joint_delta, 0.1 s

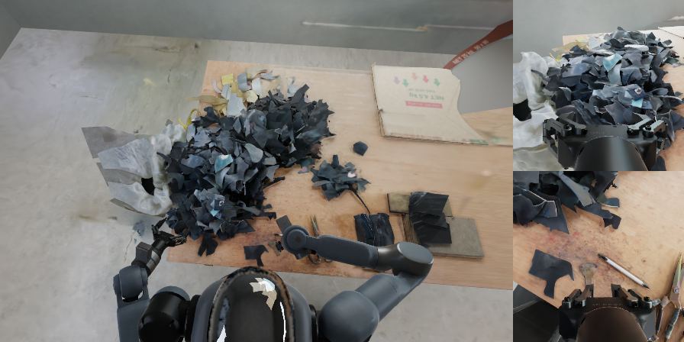R joints -6 39 -55 132 135 -39 82, 266 -113 71, 10 5 -99, 50 -87 1, 31. L joints 109 -80 -73 -136 -15 34 44, 307 329 166, 80 -22 -56, -26 -96 -1, 103. Camera 67 3 1241, 42 2 -91, 7 -100 1

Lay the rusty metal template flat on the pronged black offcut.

R565547430467549523497499
